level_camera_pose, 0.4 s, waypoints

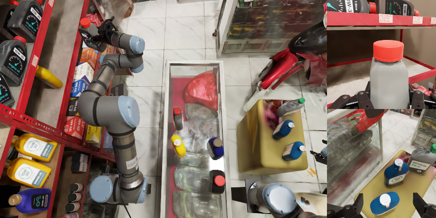R 684 1192 205, -39 77 51, 80 1 60, 88. L -468 888 776, -87 17 46, 47 -1 88, 59. Camera 1246, -9 93 35, 100 10 0
R671798301461577551580501560088 L383722444413517546547499588059

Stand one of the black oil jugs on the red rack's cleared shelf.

R671798301461577551580501560087 L368722441405514529530500595019
